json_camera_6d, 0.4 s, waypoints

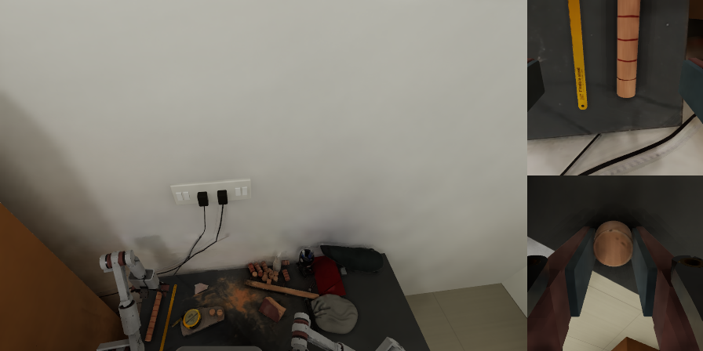R 123 742 1036, 6 76 64, 76 -45 46, 23. L -441 485 1136, -2 70 72, -100 -1 -2, 78. Camera 1275, 2 -70 -72
{"right": {"position": [0.123, 0.742, 1.036], "rotation": [-0.643, -0.464, 0.609, 0.764, -0.448, 0.465], "gripper": 0.023}, "left": {"position": [-0.441, 0.485, 1.136], "rotation": [0.008, 0.718, -0.696, -1.000, -0.010, -0.021], "gripper": 0.078}}

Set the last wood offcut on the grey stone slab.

{"right": {"position": [0.114, 0.720, 1.025], "rotation": [-0.661, -0.445, 0.605, 0.748, -0.458, 0.481], "gripper": 0.012}, "left": {"position": [-0.439, 0.486, 1.136], "rotation": [0.003, 0.717, -0.697, -1.000, -0.012, -0.017], "gripper": 0.078}}
